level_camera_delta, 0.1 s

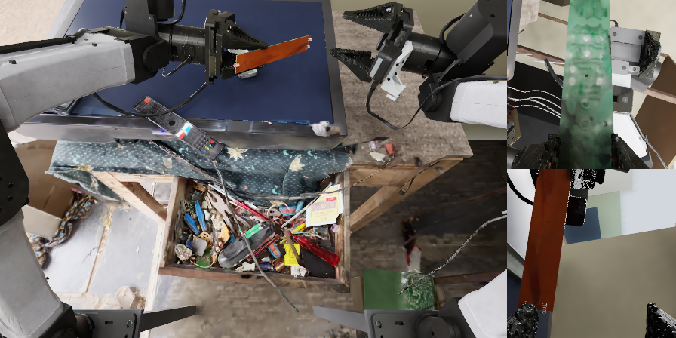R 152 300 400, -95 -4 32, 9 -98 16, 61. L 8 318 375, 99 13 -5, 13 -95 27, 30. Camera 554, -1 90 44, 100 1 0

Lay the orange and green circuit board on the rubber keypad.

R500500501501499500500 L500466493512504494493
